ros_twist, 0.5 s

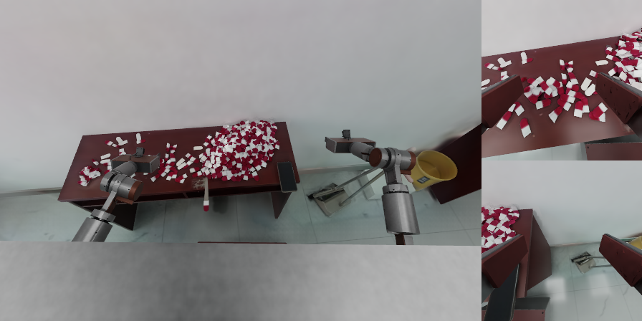R 618 -421 217, 73 0 -68, 0 -100 1, 84. L 553 422 180, 74 1 -67, -3 -100 -5, 84. Base. Camera 63 -1 974, 51 1 -86, 1 -100 -1

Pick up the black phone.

right_twist: {linear: {x: 0.000, y: 0.000, z: 0.000}, angular: {x: 0.00, y: 0.00, z: 0.00}}
right_gripper: {position: 0.084}
left_twist: {linear: {x: 0.000, y: 0.000, z: 0.000}, angular: {x: 0.00, y: 0.00, z: 0.00}}
left_gripper: {position: 0.084}
cmd_vel: {linear: {x: 0.040, y: -0.031}, angular: {z: -0.081}}
